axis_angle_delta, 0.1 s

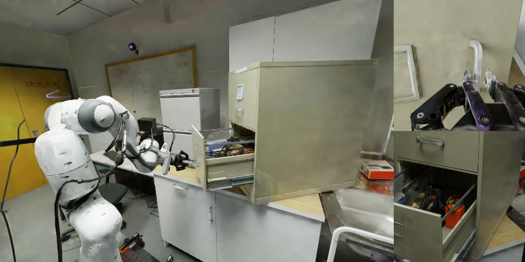R 560 -21 221, 67 -67 -30, -21 22 -95, 22. Camera -171 -557 638, 81 54 -23, 54 -84 -5

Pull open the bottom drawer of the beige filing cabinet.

position: -2.2 0.7 0.4; rotation: 0.03 -0.83 -0.56 1.5; gripper: 6.3
